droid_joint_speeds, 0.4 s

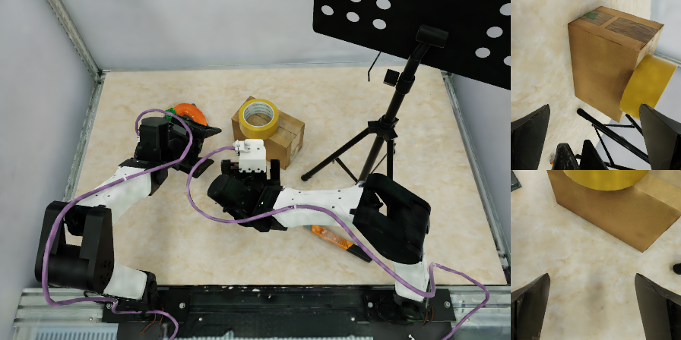R joints 66 111 72 -8 60 40, 303 51 101, 92 -3 -39, -2 -100 3, 85. L joints -9 83 43 4 18 -78, 375 161 124, 70 -42 -57, 50 -28 82, 86. Camera -158 16 950, 48 3 -87, 0 -100 -3

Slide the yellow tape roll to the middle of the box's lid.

[0.00, 0.01, 0.01, -0.02, 0.01, 0.01, 0.03, 0.00, 0.00, -0.01, 0.03, 0.01, 0.00, 0.03]
